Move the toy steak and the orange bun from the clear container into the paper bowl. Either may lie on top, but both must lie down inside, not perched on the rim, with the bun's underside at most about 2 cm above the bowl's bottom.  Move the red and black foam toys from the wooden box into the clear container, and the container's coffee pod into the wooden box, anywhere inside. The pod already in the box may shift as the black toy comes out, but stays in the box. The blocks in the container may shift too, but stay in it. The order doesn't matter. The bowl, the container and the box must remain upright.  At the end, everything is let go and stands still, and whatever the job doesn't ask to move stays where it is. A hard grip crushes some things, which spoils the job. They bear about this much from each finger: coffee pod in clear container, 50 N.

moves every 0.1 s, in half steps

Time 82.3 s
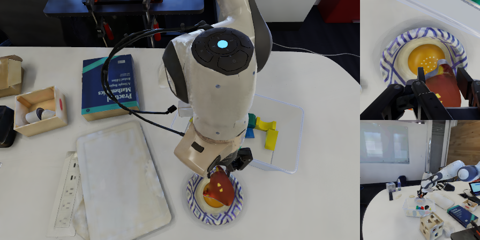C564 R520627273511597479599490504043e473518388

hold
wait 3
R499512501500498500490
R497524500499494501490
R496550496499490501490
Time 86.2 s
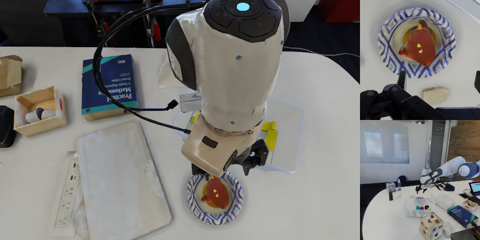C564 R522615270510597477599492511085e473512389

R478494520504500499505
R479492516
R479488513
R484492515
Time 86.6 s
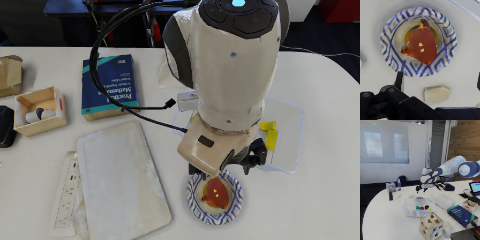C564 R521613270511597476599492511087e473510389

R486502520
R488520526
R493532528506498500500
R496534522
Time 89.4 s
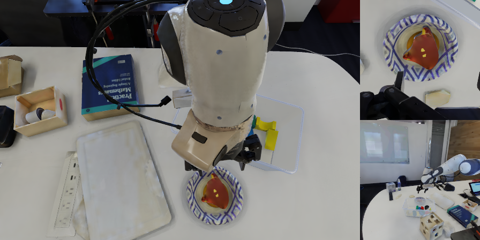C564 R519614272511597478599491511087e472507389

done
